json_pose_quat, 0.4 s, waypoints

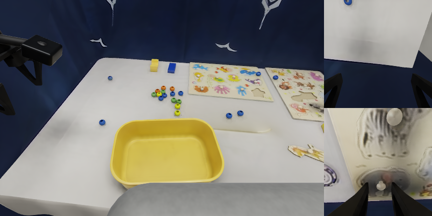R 401 -536 21, -3 -13 -99, 98 -19 0, 30. L 304 341 179, -4 0 -100, -100 -1 4, 90. Base. Camera 61 61 390, 70 0 -72, 0 -100 0
{"right": {"position": [0.401, -0.536, 0.021], "rotation": [0.043, 0.769, 0.636, -0.053], "gripper": 0.030}, "left": {"position": [0.304, 0.341, 0.179], "rotation": [0.014, 0.709, -0.705, -0.011], "gripper": 0.090}, "base": [0.000, 0.000, 0.000]}

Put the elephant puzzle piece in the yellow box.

{"right": {"position": [0.402, -0.536, 0.021], "gripper": 0.000}, "left": {"position": [0.304, 0.341, 0.180], "rotation": [0.013, 0.709, -0.705, -0.011]}}
